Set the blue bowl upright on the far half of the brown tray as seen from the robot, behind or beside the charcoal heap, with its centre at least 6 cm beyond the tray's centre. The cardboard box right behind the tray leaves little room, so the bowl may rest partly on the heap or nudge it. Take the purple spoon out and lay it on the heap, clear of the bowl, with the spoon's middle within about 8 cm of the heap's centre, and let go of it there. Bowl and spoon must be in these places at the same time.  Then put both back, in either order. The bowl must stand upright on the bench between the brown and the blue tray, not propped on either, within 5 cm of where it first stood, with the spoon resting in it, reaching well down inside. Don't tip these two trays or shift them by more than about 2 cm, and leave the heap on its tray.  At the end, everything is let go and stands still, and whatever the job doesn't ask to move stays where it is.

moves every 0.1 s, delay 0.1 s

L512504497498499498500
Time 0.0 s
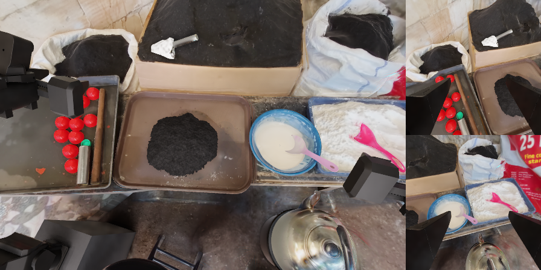C568 R578593277519566573597500474087 L432593319523566571595499470087

L524508494495498496500
L540515490492496493491
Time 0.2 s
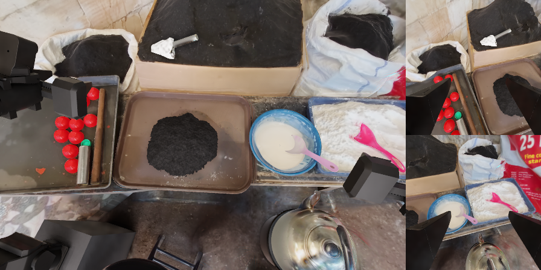C568 R578593277519566573597500474087 L435594319524567570595498470086

L550517488490495492491
L558520486489494491493
